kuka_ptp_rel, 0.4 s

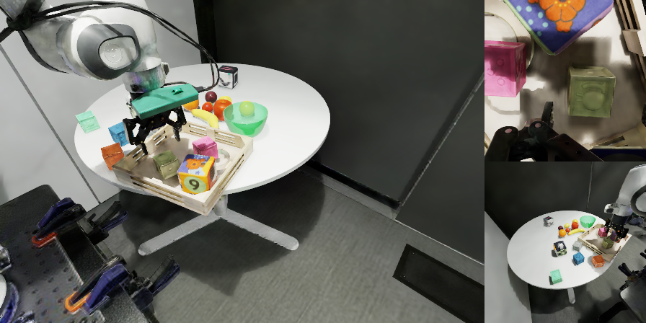R joints 3 14 7 -145 -4 159 -66, 449 83 97, -1 -1 -100, -99 16 1, 84. Camera 207 -418 487, 56 51 -66, 66 -75 -2

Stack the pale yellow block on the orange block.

PTP_REL {A1 0.98, A2 4.52, A3 -1.20, A4 0.75, A5 -1.02, A6 3.78, A7 0.93}
GRIP(83.9)
